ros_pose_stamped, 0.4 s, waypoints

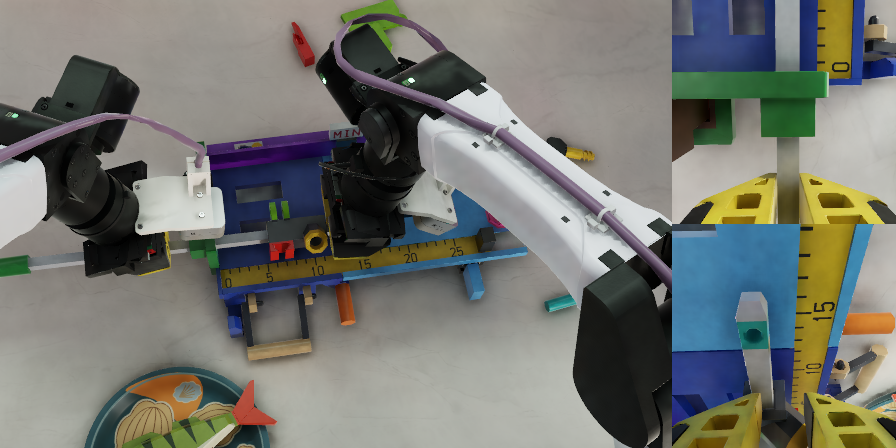R 339 -40 86, -6 29 -95, -99 -15 2, 21. L 325 140 78, 5 -32 -95, -99 -13 0, 10. Camera 3 2 859, 40 -5 -91, -3 -100 4
right_pose: {position: {x: 0.3387, y: -0.0401, z: 0.0856}, orientation: {x: -0.747, y: 0.647, z: 0.119, w: 0.092}}
right_gripper: {position: 0.0206}
left_pose: {position: {x: 0.3253, y: 0.1401, z: 0.0783}, orientation: {x: 0.741, y: -0.652, z: 0.124, w: 0.107}}
left_gripper: {position: 0.0100}

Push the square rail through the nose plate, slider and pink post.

right_pose: {position: {x: 0.3465, y: -0.0250, z: 0.0730}, orientation: {x: -0.749, y: 0.647, z: 0.105, w: 0.094}}
right_gripper: {position: 0.0205}
left_pose: {position: {x: 0.3253, y: 0.1403, z: 0.0781}, orientation: {x: 0.741, y: -0.652, z: 0.124, w: 0.107}}
left_gripper: {position: 0.0084}
